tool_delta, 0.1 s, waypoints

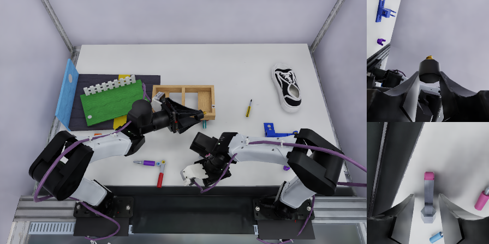R 102 938 303, -17 98 -9, -42 1 91, 38. L 25 756 440, 89 15 42, -2 -92 39, 29. Camera 955, -2 88 48, 100 2 0

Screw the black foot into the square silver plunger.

R502502501500501500499 L499500500500501501488
